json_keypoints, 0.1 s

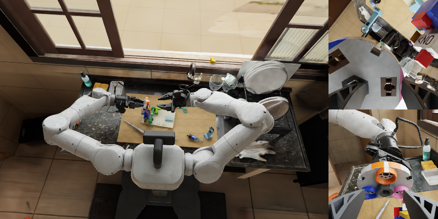R 354 20 283, 1 97 -25, 99 -5 -17, 44. L 379 127 222, 2 -98 -20, 78 14 -61, 47. Camera -178 -25 1209, 47 2 -88, 6 -100 1
{"right": {"points": [353.1, -95.7, 313.1, 322.3, 22.1, 288.3, 385.6, 18.8, 277.7]}, "left": {"points": [376.5, 244.8, 245.9, 405.4, 131.9, 201.9, 353.4, 122.5, 242.4]}}

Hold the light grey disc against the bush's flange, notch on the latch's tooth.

{"right": {"points": [354.0, -91.1, 310.4, 322.2, 26.6, 286.7, 385.8, 23.8, 275.6]}, "left": {"points": [375.7, 243.1, 245.9, 385.7, 126.8, 216.3, 369.7, 124.0, 228.8]}}
